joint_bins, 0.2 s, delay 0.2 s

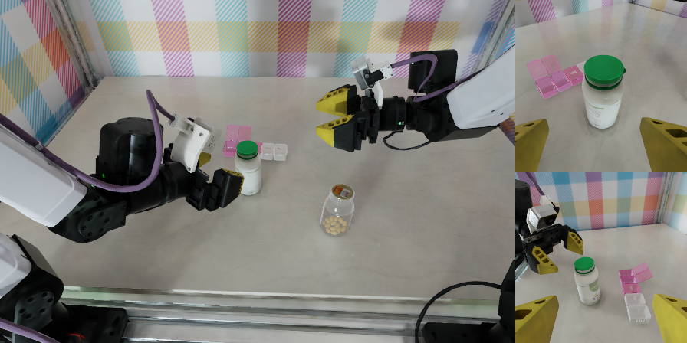R joints 11 103 44 34 -74 -21, 333 -81 154, 8 99 -13, 100 -9 -5, 76. L joints -38 78 9 47 0 0, 263 97 92, 72 -58 -38, -62 -78 0, 76. Camera -150 5 479, 72 5 -69, 5 -100 -1

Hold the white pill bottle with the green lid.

128 129 128 127 128 128 211 128 129 128 128 128 128 209
